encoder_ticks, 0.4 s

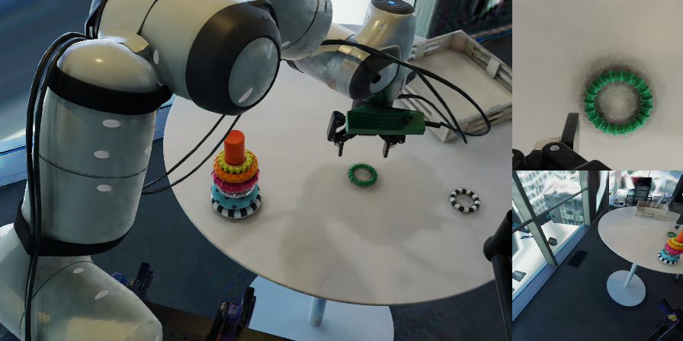R joints -20 31 -8 -105 3 134 -41, 572 -301 85, -2 -2 -100, -21 98 -1, 88. Camera -210 -283 881, 64 17 -75, 27 -96 0
1822,2399,1954,853,2083,3573,1576,88

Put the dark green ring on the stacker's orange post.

1802,2440,1967,886,2106,3590,1555,88
